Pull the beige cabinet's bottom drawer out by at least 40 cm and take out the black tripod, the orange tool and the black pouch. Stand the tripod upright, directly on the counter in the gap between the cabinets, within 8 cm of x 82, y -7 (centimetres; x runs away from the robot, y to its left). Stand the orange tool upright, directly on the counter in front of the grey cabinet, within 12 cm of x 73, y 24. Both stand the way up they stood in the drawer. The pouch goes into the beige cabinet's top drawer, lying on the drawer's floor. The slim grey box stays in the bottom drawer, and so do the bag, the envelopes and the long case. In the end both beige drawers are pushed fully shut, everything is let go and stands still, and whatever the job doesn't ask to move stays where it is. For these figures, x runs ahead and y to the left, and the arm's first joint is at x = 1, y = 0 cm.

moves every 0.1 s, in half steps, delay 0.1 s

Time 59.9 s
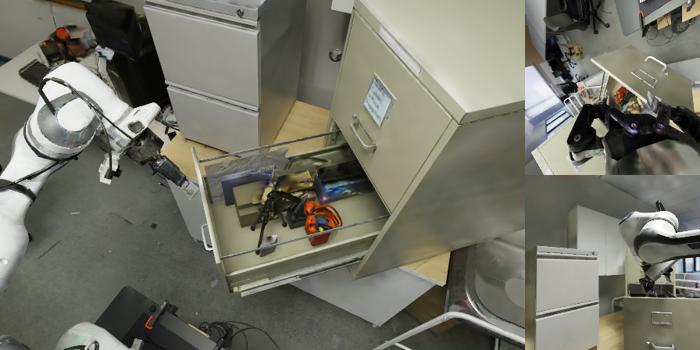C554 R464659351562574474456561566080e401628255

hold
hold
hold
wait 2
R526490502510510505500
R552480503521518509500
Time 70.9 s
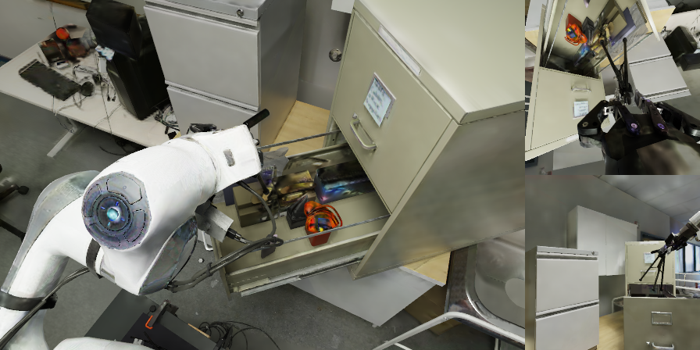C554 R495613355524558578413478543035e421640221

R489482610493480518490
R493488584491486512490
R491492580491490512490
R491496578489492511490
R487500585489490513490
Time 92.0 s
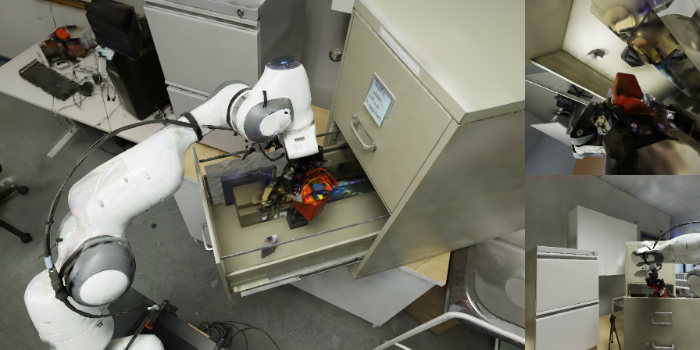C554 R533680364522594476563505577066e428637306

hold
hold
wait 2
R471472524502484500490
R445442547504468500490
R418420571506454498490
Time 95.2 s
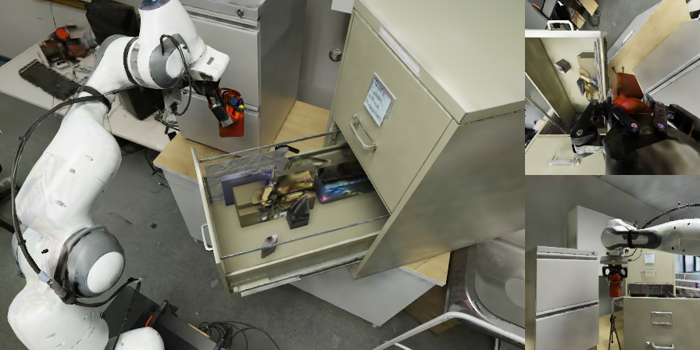C554 R477662418530595511470498595066e417635305

R457558554500474498490
R457564556500472498490
R453572557500468500490
R461562548500474500490
R461568546500472500490
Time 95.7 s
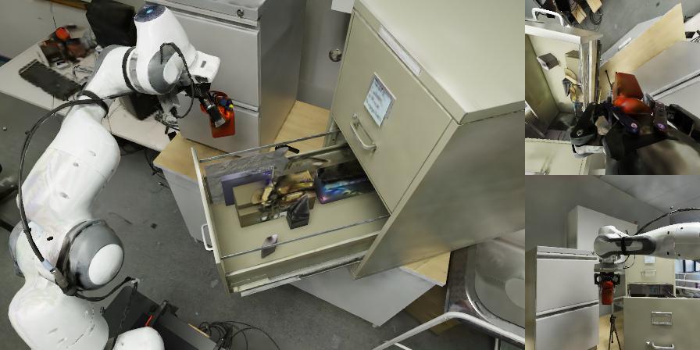C554 R469671427528595514455500589066e415636307

R463574548500470500490
R459582552502466500490
R467570542502474500490
R470574540502474500490
R472580538502470500490
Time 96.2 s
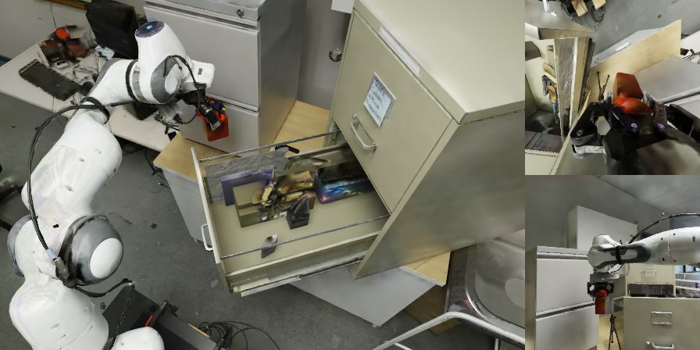C554 R462683434525595516440502580066e414637308

R469588542504466500490
R476576535504474502490
R478580533504474502490
R478584533504472502490
R478594535504468500490
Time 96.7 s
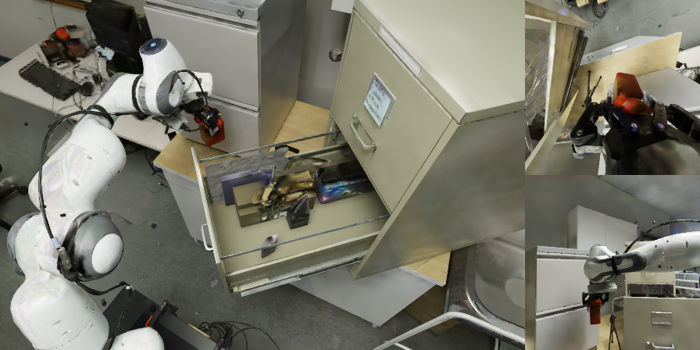C554 R457695439522595520427502569066e413638310

R482578529504474500490
R480584529504474500490
R480586529504472502490
R476594533504468502490
R482578525504474502490
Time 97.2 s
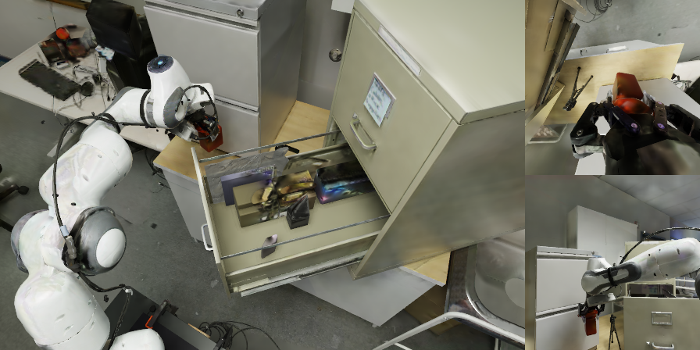C554 R454709445518596524416502555066e413640313

R482582527504474500490
R480584529504472500490
R476592531506468502490
R480576525504474502490
R482580525504474500490
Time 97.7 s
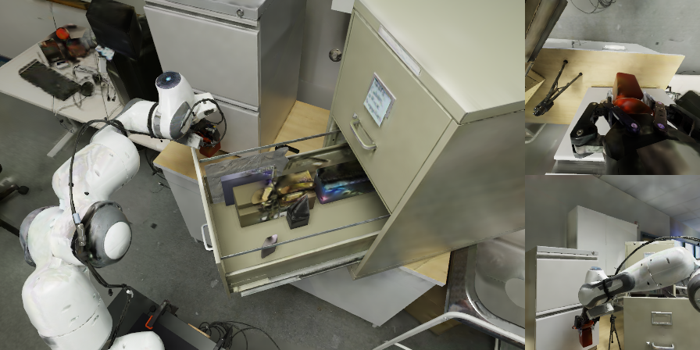C554 R451724449512596526408501539066e413643317

R482584527504474500490
R478592531506470500490
R483574523506478502490
R485578521504478500490
R485580521504478500490
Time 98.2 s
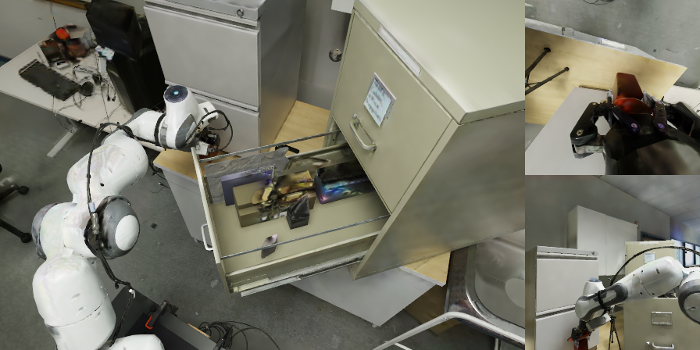C554 R448738454508596528403501523066e414648323

R485586521504480500490
R487594519506484500490
R491592514504490500490
R495586510504494500490
R496570504
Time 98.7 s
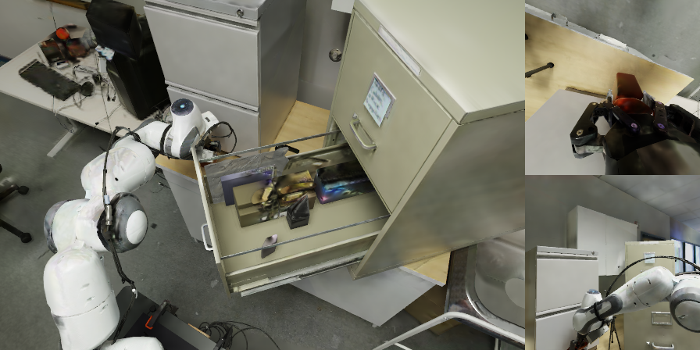C554 R446753457504596529401501513066e415653328

R496554504
R496532502
R496516500
R494508500
R494506500
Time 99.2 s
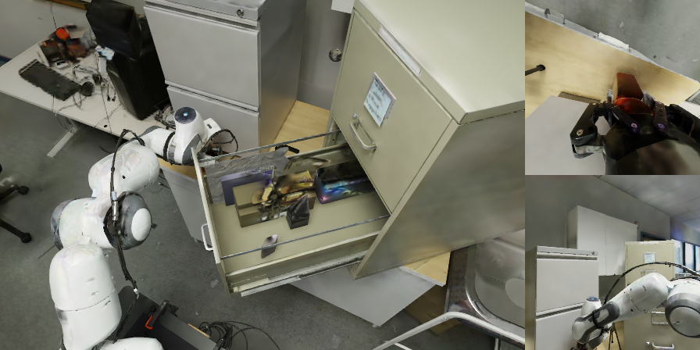C554 R446760457504596528401501512066e415657331

R494506500506500502514
R494506498506500502514
R496506496504500500514
R495510488500500500509
R495514482
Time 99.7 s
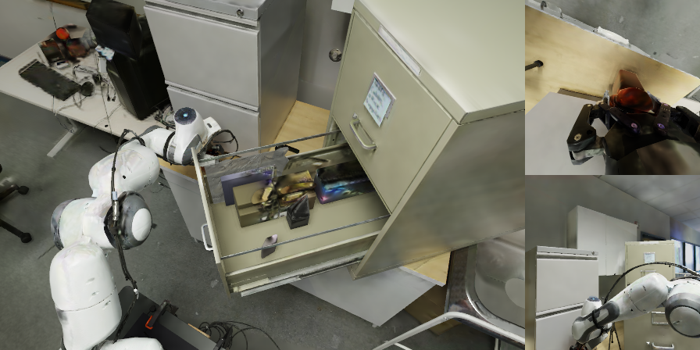C554 R446759459504595532401500512079e416656331

R497516480
R497514484
R497510490
R498506496
hold
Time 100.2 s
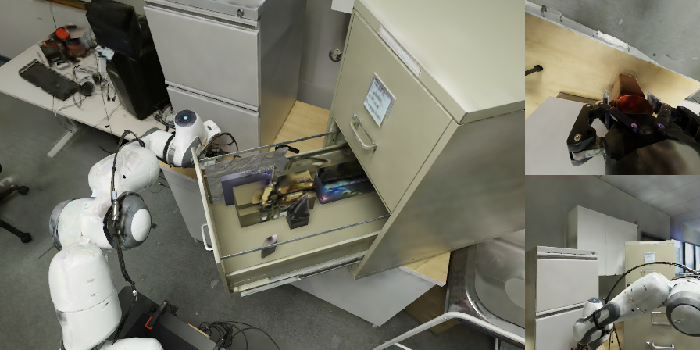C554 R446761457504595531401500512080e416656330

hold
R498476494
R499454488
R499426476
R500406464
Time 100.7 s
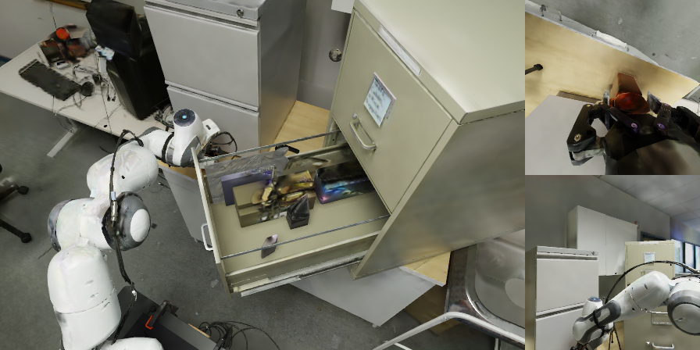C554 R445758457503595532401500511080e415654328

R501394454
R501390448494504500500
R501382446492504500500
R503376444492506500500
R503386450492506500500
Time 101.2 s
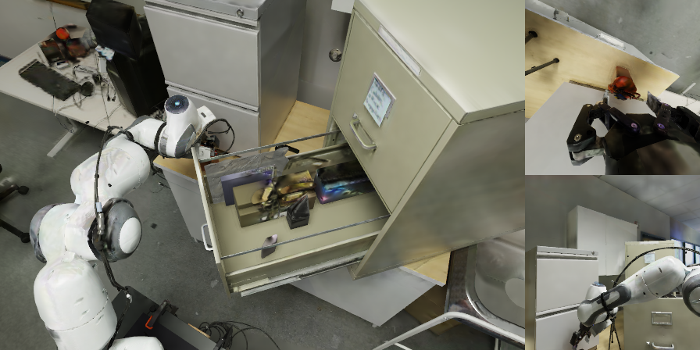C554 R444737453503594534400500509080e416645319

R505398454492506500500
R506438464492506500500
R508472474492508500500
R509498483492508498500
R511510489492508498500
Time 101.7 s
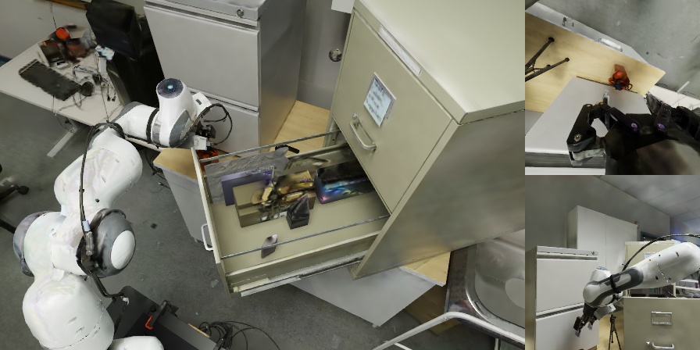C554 R443721448502594534400498509080e417638311

R511510491492506498500
R510506493492506498500
R508502496494506498500
R506500500496504498500
R504498506
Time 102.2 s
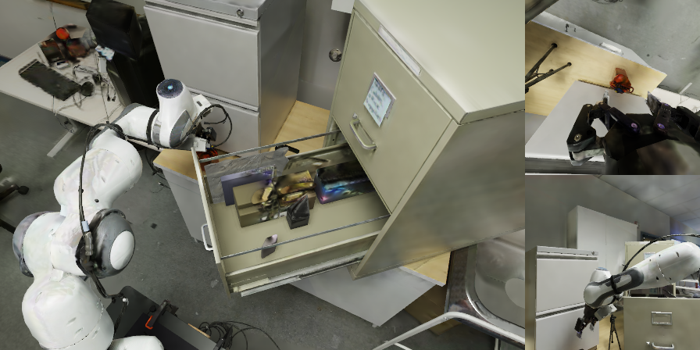C554 R444722446503595531401499511080e417638311

R504498508
R504500508
R502502506
R502502504
hold
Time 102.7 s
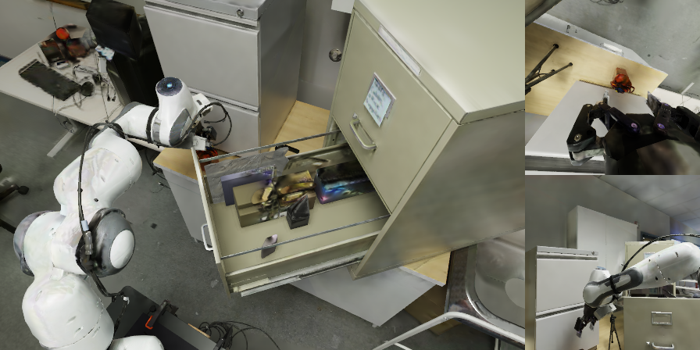C554 R445722446504595531401500512080e416639311

hold
hold
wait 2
R506478492498500494500
R511458487497498488500
R519422477495498478500
